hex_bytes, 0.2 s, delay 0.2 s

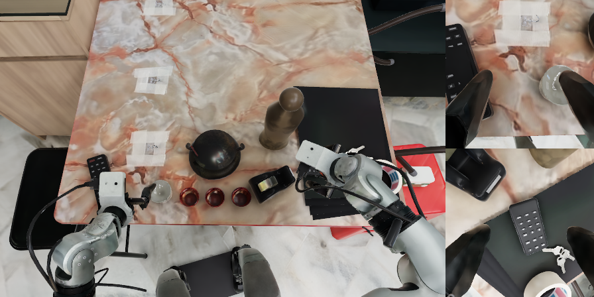R 233 657 207, -6 94 33, 43 -27 86, 74. L -210 679 165, 3 72 69, 100 -4 0, 68. Camera 1080, 0 93 36, 100 0 0

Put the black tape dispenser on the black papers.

95D78A8068D48105040007A07188198E47A07241A5
